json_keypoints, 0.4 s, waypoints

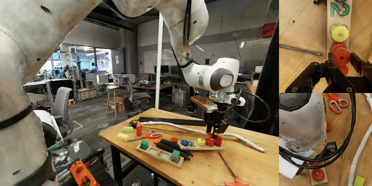R 658 -117 76, -4 9 -100, 59 81 5, 35. Camera 62 -303 398, 63 75 -21, 76 -65 -3
{"arm": {"points": [662.6, -128.0, 195.8, 641.2, -139.6, 75.1, 674.0, -94.9, 77.7]}}

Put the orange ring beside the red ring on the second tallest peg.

{"arm": {"points": [661.5, -127.8, 191.2, 650.6, -125.2, 71.3, 662.4, -109.1, 72.2]}}
